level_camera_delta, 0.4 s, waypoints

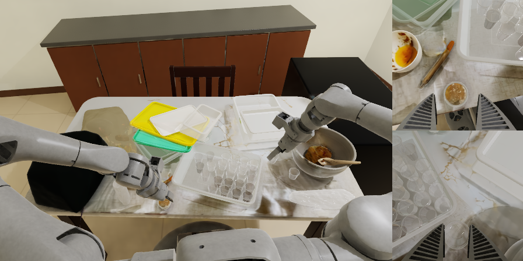R 308 798 698, -22 94 26, 76 0 65, 41. L -155 836 523, 9 94 33, 97 0 -25, 74. Camera 914, -2 68 73, 100 3 0

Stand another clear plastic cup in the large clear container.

R343483519511489516499 L500500500500500500501
